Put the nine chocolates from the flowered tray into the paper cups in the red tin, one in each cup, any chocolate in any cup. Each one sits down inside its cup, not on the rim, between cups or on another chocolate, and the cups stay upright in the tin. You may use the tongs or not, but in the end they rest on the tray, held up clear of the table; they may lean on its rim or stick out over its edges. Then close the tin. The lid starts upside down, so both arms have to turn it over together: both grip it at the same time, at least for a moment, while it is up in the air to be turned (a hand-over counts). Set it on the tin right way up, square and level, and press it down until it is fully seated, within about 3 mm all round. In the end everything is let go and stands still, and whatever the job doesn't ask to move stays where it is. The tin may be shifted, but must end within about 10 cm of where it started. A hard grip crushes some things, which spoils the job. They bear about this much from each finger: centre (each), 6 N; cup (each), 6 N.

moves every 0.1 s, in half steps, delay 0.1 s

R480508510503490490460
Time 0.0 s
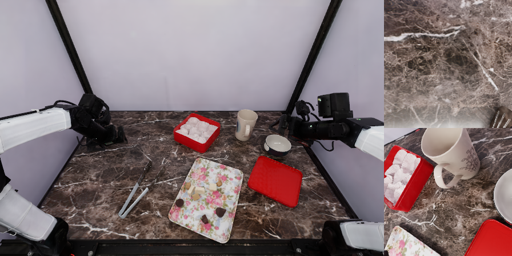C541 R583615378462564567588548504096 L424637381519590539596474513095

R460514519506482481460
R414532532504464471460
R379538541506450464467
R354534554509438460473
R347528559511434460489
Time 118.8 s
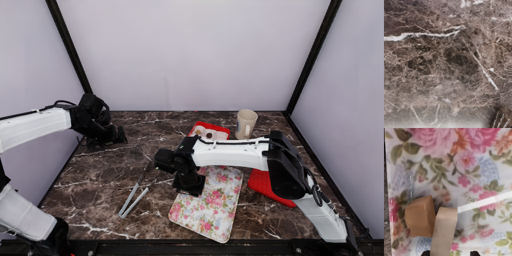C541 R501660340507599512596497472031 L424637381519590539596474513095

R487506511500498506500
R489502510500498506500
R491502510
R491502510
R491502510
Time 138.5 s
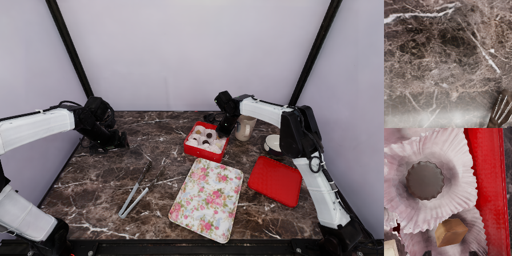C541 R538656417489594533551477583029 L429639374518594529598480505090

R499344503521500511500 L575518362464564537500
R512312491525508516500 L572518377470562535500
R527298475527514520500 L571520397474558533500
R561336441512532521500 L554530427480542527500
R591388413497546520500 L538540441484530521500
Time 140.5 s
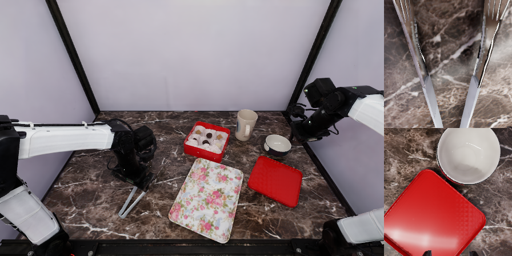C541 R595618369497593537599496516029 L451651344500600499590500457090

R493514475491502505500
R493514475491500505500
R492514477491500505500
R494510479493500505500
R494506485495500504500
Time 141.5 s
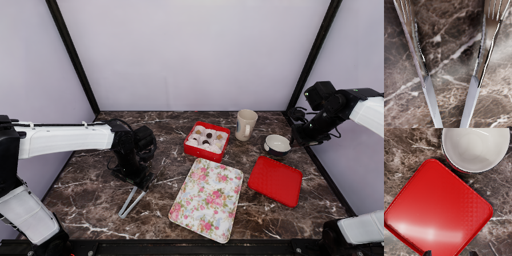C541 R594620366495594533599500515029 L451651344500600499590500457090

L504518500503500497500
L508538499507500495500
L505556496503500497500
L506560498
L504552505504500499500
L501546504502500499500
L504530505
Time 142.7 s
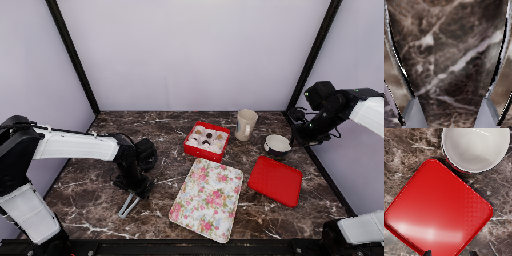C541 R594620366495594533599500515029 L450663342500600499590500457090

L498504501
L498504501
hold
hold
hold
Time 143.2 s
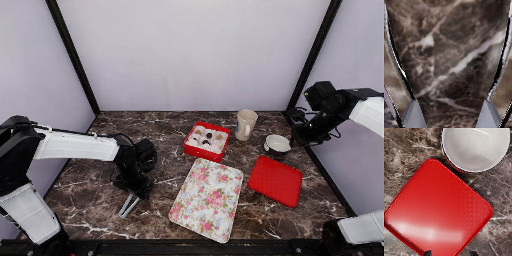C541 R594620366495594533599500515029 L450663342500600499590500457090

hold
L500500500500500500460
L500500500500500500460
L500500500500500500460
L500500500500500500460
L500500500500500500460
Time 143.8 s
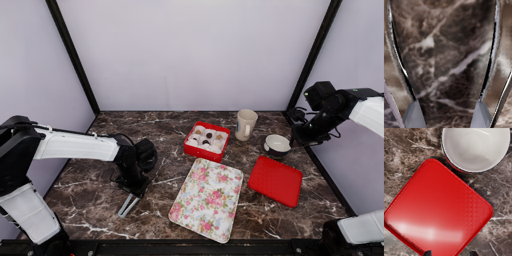C541 R594620366495594533599500515029 L450663342500600500590500457037

L500500500498500501471
L499500498498500501478
L500500500498500501478
L500500500498500501478
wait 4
L499470496498496501490
L496440489495492504490
L531424491497488503490
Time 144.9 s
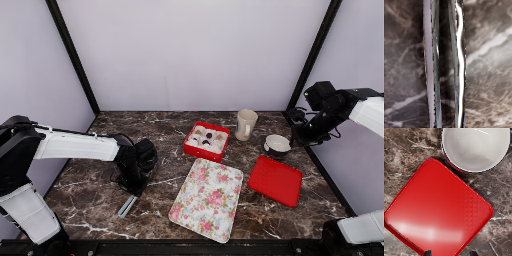C541 R594620366495594533599500515029 L450663342499600499590500457022

L569412496500488500490
L620426496503490497490
L645452489500490500490
L658472484498490505490
L662474483498488505490
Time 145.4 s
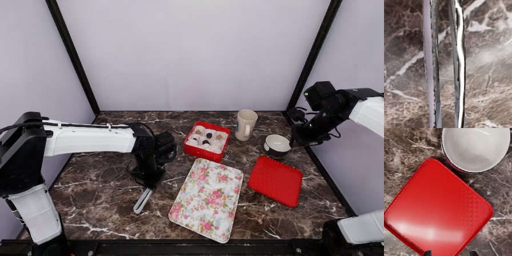C541 R594620366495594533599500515029 L469653341498600499591501458022

L664468493500488500490
L659464499504488494490
L636480505505490490490
L617496506504492488490
L562526501502494495490
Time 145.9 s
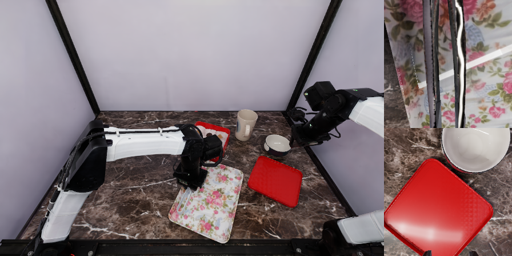C541 R594620366495594533599500515029 L503652341501600500592499460022

L523546498500494500490
L497544492499496503490
L493538494
L502522499
L507506502
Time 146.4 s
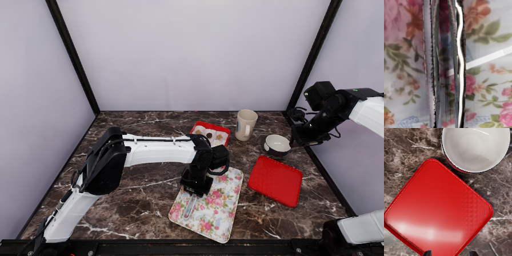C541 R594620366495594533599500515029 L505662339497600499592502461022

L507500502
L507500502
L507502502
L507502502
L507502502
L507502502
R509520490495520504500 L507500502500498496540
R519542482488540509500 L507500502500498496540
R534582460476560509500 L507500502500498496540
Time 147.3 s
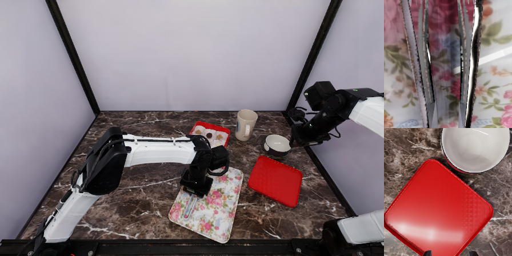C541 R594620366495594533599501513029 L505662340497600499592502462043

R548614440466574511500 L506500500500498496524
R553624429460576508500 L502500499501498497520
R553622431462574508500 L502496499499500498511
R546604440466564506500 L492462495499500503500
R539592443470556505500 L479432491496502508500
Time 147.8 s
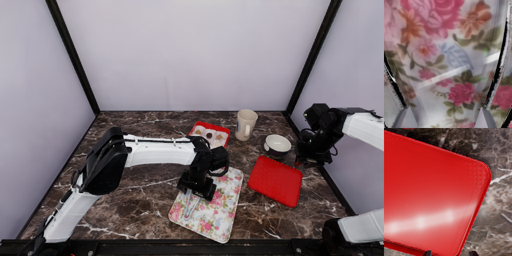C541 R603642355500599511595504468029 L506663340499600499593501462082

R526570454475542503500 L477388508504502499500
R517554460480532503500 L482348526511500490500
R510534469485520501500 L431348538518498485500
R506522475490514502500 L381354548523496487500
R500514477492508501500 L327382556525494493500
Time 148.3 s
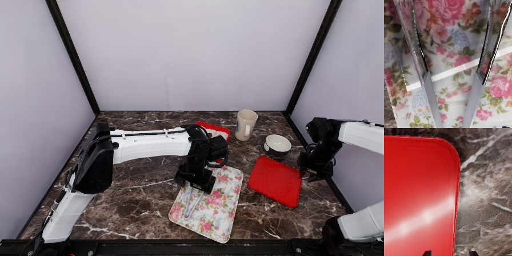C541 R607650351500600502588501452029 L502649341500600501593500463083

R500514477492506501500 L314410562526494495500
R499514475490504502500 L322434561524496495500
R499512475490504502500 L330444561524498495500
R500510477492504501500 L335444561526500495500
R500506483494502500500 L336442558528502494500
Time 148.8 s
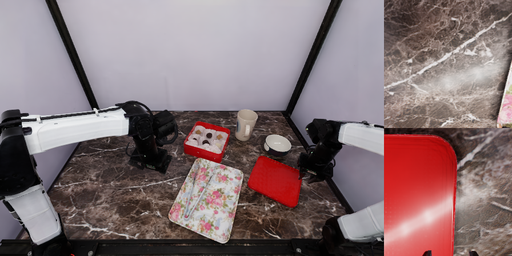C541 R607651350500600501587501450029 L465635350502599511596501473083

R499504485 L335442557528502494500
R499500492 L337444556528502494500
R500498494 L350450551525500497500
R499498496 L365454545523500498500
L396462536518504498500
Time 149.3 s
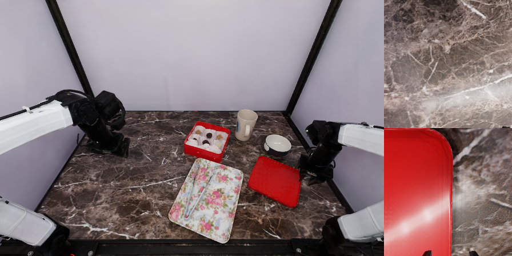C541 R607652349500600500586500449029 L431625360503597525599501484083

L417468529516504496500
L444474521511506496500
L463478516511506496500
L485480510509508497500
L496480508509508497500
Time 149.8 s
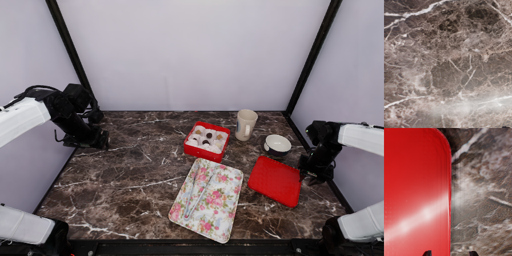C541 R607652348500600499586500449029 L415622365502596529599501489083

L503482508509508497500
L503482508509506497500
L503482508509506497500
L502484506508504497500
L502488506506504498500
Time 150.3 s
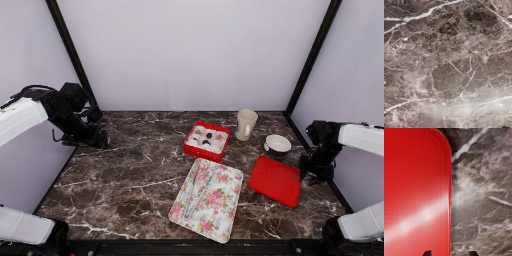C541 R607652348500600499586500449029 L415621365504595532599500487083

L501494504
L501496504
L501496502
L501498502
hold
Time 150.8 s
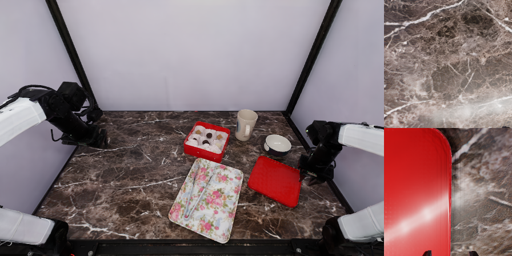C541 R607652348500600499586500449029 L415620365505594533599500485083

hold
R501520508504502500500
R500540517508502499500
R500558513506502500500
R501564515504502500500
R502558512502502499500
R501550508500502500500
R500532511
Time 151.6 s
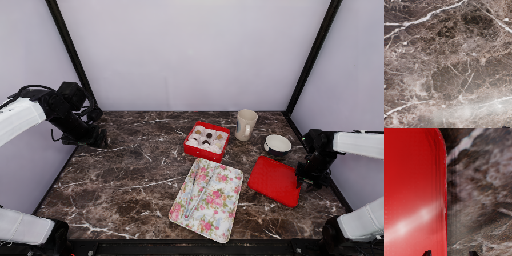C541 R607661346500600497586499449029 L415620365505594533599500485083

R500520513
R500512513
R501510508
R500510506
R500510504
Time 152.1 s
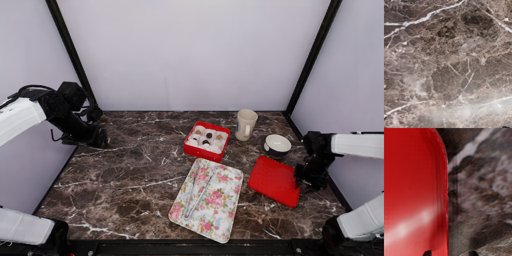C541 R607663347500600498586499448029 L415620365505594533599500485083

R500508504
R501504504
hold
hold
hold
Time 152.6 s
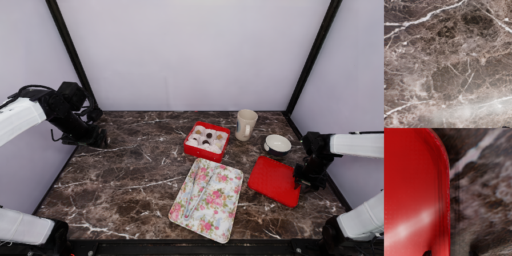C541 R607664348500600499585500448029 L415620365505594533599500485083

hold
R499500498500498500471
R499500498500498500471
R499500498500498500486
hold
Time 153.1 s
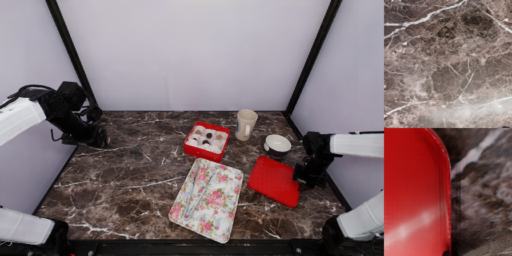C541 R607664348500600499585500448002 L415620365505594533599500485083

hold
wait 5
R494476466489500500499 L533482520520506490460
R486452433481502501499 L566464540541512478460
R482408434483504500499 L616444538565528468471
R480374446491506499499 L656440525575542460500
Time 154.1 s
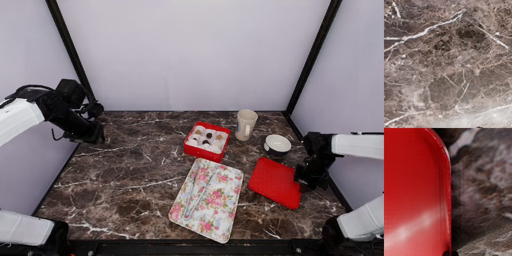C541 R606662344499600496586499448002 L419616369510589544598498482043

R471356491504504500499 L684436509583552454500
R465352526514502503499 L697424508588556448500
R459382539524500508499 L699418503592558444500
R457410539534502511499 L700406499596560443500
R451430541547500517499 L692414489592558444500
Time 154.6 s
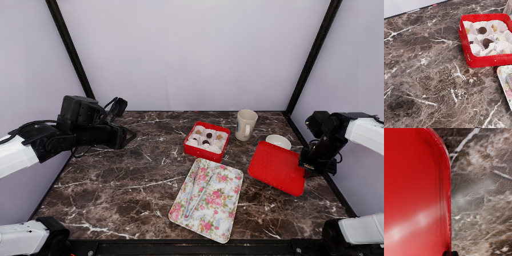C541 R601639346499600505587504450002 L453607366550553569584491446041

R442430556559498521499 L685418481591558445500
R432434576568496524499 L668440481581552453500
R426440589572494527499 L654460479575550460500
R421440597574494528499 L629470480565542468500
R419432604577494529499 L602474482556534473500
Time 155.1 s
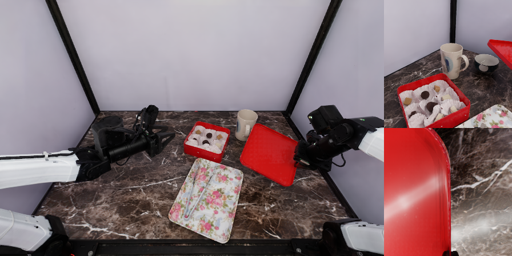C541 R592631352489593535588525460002 L487603365580511559560499420041

R416420608582492532499 L568472481543524478500
R415410610586492532499 L551472483534520483500
R416400608589492533499 L531468484525514487500
R415390606592492534499 L519468487520510490500
R417378605595494537499 L510476488514506493500
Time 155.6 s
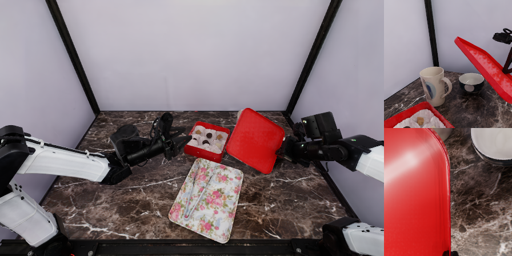C541 R578627364473572564586548482002 L498603364587494550550508414040

R420368602597496539499 L508488488511506496500
R423364597597496539499 L507494491510504498500
R424360590597494539499 L508498493508504499500
R430368581593494538499 L506502493505504502500
R433374574590494537499 L504502494
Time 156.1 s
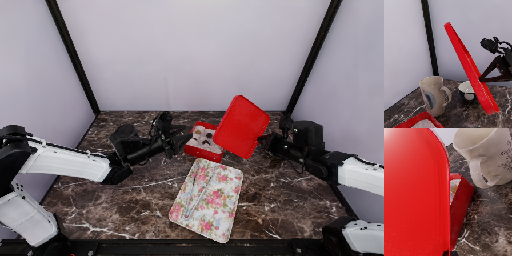C541 R563622378459539583578562510002 L499600363587489548549510413040

R439384565583494533499
R444390557577494529499
R455396546567496526499
R463402537560496525499
R472400527551498522499
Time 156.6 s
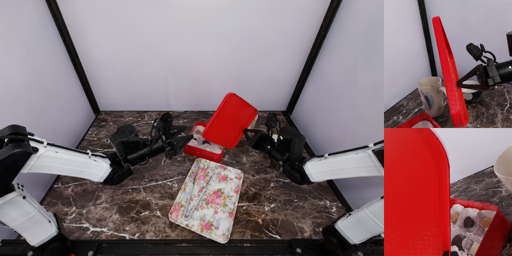C541 R553622389453513587572563529002 L500601363588489546548512413040

R476400522546498521499
R481398518541498519499
R481404518539498518499
R484414514532498516499
R487420511528498513499
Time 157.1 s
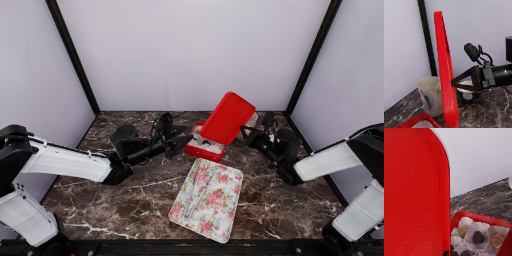C541 R551620391452502588569562536002 L500601363588489547548512413040

R488422509526498514499
R490424508526500514499
R490424508526500512499
R490426508524500513499
R489434506521498511499 L500496500
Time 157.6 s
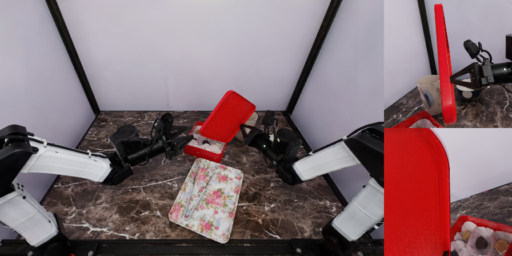C541 R550617392452498588568562539002 L500601363588490547547512413040

R494452502516500509499 L500496500
R497474499510500505499
R499490498
hold
R503504501
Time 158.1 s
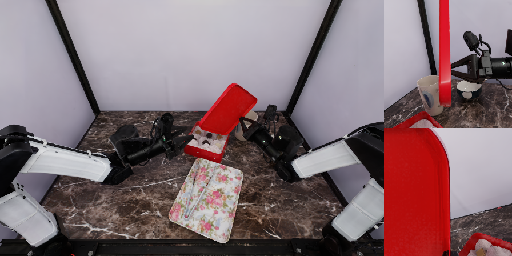C541 R549610392451488587565561545002 L500601363588490546547512413040

R501506502
R501506502
R501506502
R501506502
R501506502
R501506502
R503506501
R501506502
R501506502
R501506502
R501504502
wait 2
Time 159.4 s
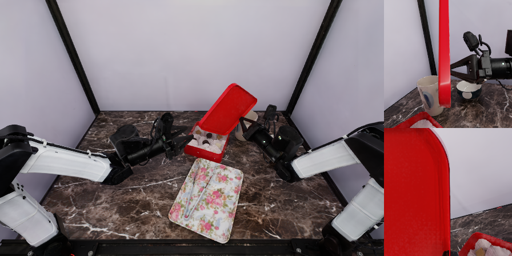C541 R549610392451489587565561545002 L500601363588490546547512413040

hold
hold
hold
L516502513501500497500
L532504529
L548504538
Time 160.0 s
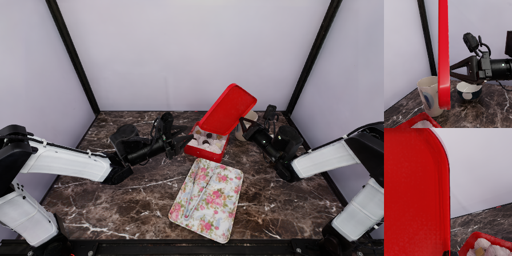C541 R549610393451489587566561544002 L501600363588489546547512413040

L557514539
L548516527
L540514521496500501500
L523522515495498504500
L512532515493498505500
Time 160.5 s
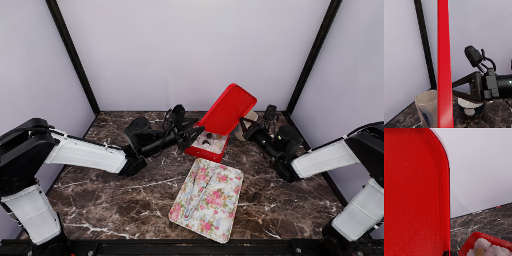C541 R549610393452489587566561544002 L509596368588484545547513412040

L506538511492496507500
L504536511492498507500
L504536511494498507500
L505536509494498507500
L503532509494498507500
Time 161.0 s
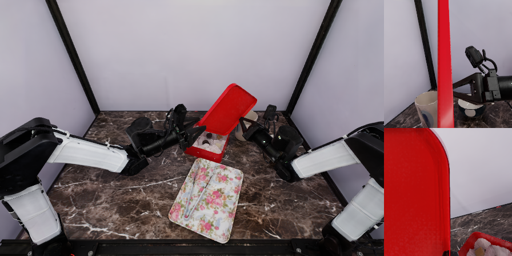C541 R549610393452489587566561544002 L510597368588485545547513413040

L500520506495498504500
L499508503
L499504503
L498504501
hold
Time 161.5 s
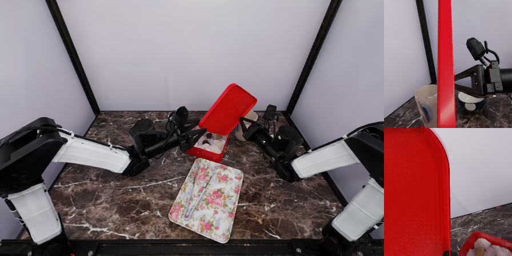C541 R549610393452489587566561544002 L511600369588487546547512413040

hold
hold
L500502500500500500460
L500502500500500500460
L500502500500500500478
L500502500500500500488
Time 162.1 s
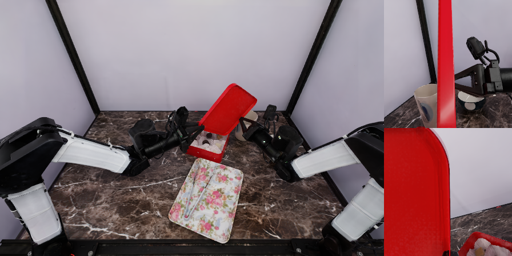C541 R549610393452489587566561544002 L511600369588488546547511413012

L500502500500500500488
L500502500500500500488
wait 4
R502500499500500500521
R502500499500500500521
R500500500500500500518
L497494499
L497490499
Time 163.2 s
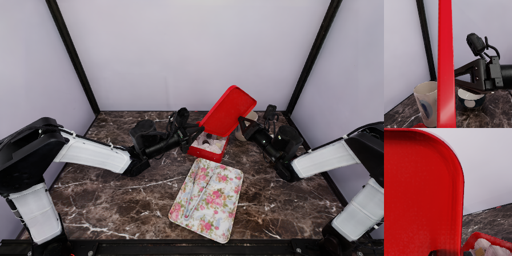C541 R549610393452489587566561544022 L511601370588489546547511413012

L497490497
L497490497
R509538473488496490500 L499492496
R517576447476492481500 L497490497
R529618410454484457500 L497492497
R531652388438476436500 L497492499
R537622382432466419500 L496500501529504510490
R541600380430460409500 L495508504557508522490
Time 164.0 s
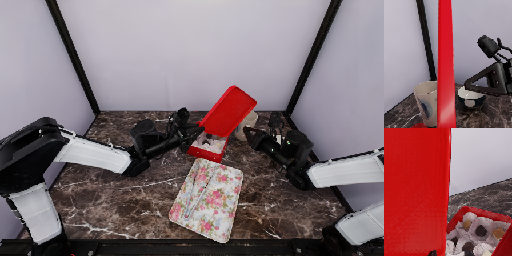C541 R553616382448506585572556540022 L511602370588489546547511413012

R543596380419458398500 L488538526582508538490
R545586375414454389500 L480572550596504552490
R544578366408450383500 L477604570604502562490
R549572356404448378500 L476610575610504566490
R547570355405448382500 L478596574613508565490
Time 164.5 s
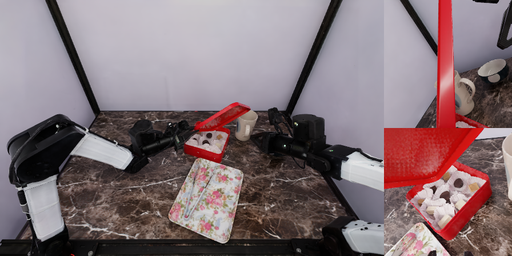C541 R558617372448547571585533540022 L506613378591494542538556426012

R545570357406448383500 L479578576617510561490
R541574368414454395500 L480564573613510556490
R542574384426462408500 L481564571605510553490
R544568405442474430500 L485556559587510545490
R541554427458482449500 L489550551571508538490
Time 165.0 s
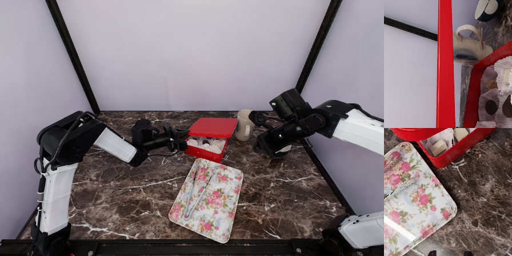C541 R558620359469588536584507554022 L499630394592503540509596472012

R536538446470490466500 L495548534546508528490
R526526461479494478500 L501550521528508519490
R521520469483496483500 L504540511513508512490
R516520473486496486500 L505528507507506508490
R514518475487496488500 L505510507506506504490
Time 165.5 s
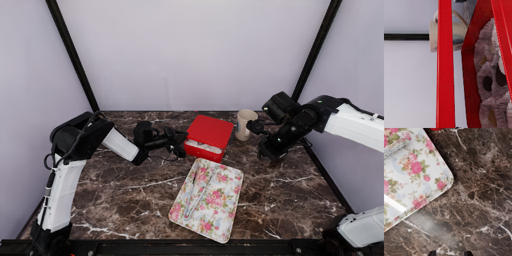C541 R561623354480595526582501557022 L498638398592507540495600494012

R513520476487496488500 L505502507505506502490
R511518479488498490500 L505502507504506500490
R509514484491498493500 L503504508503504501490
R505506492 L503506508
R503502497 L500508504
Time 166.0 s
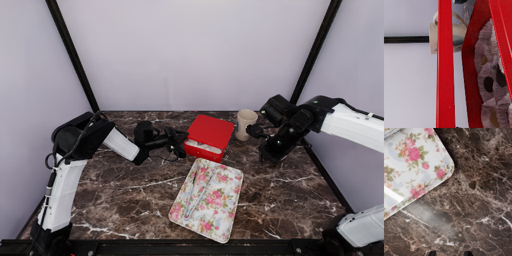C541 R562625351485597520581501559022 L498638399592506538495600497012

L501508502
L500506500
L500504500
hold
hold
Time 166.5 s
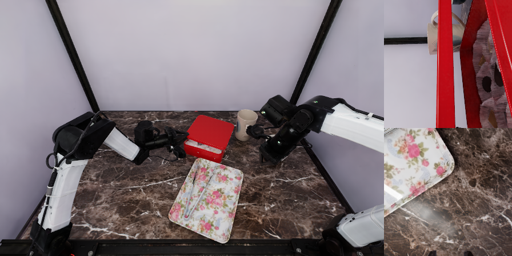C541 R563625351485597519581500559022 L498639399592507538494600497012

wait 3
L503514508501500502490
L504532516500498504490
L503544514
L498550507
L487536499
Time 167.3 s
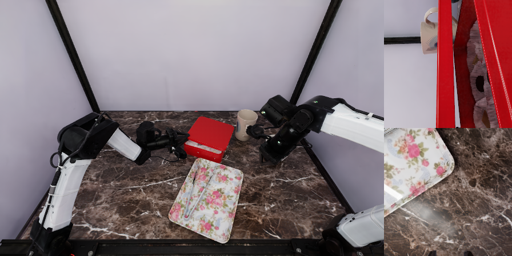C541 R563625351485597519581500559022 L499644401592509537492600496012

L482516496
L474512493
L471514485
L476514481
L485514482
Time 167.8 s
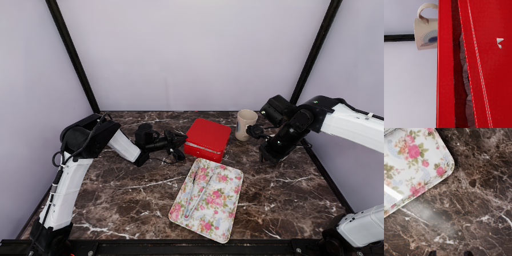C541 R562625351485597520581500559022 L496646402592508539492600497012

L490514485
L491514486
L491514486
L491512486
L491512488
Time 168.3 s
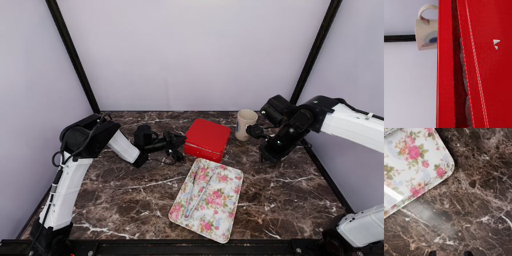C541 R562625351485597520581500559022 L495646401592508538493600497012

L493508494
L497506497
L497506499
L497506499
L499506498
L500506500
L500506500
L500506500
L500506500
L500506500
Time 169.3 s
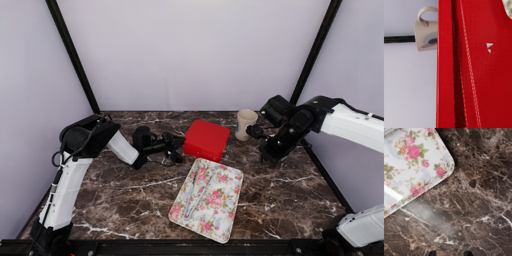C541 R562625351485597520581500559022 L494647400592507538493600498012

L500506500
L500506500
L500506500
L500506500
L500506500
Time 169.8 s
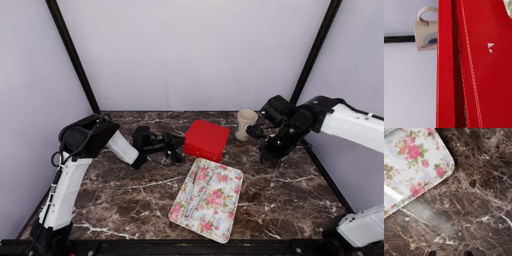C541 R562625351485597520581500559022 L494646400592508538493600497012

L500506500
L500506500
L500506500
R485504518503500501478 L500506500499500498514
R471508538503500503478 L500504500499500498506
R443518577506500504489 L490504495499500498505
R418524611509500507500 L478506491
R394522641515500512500 L467504487
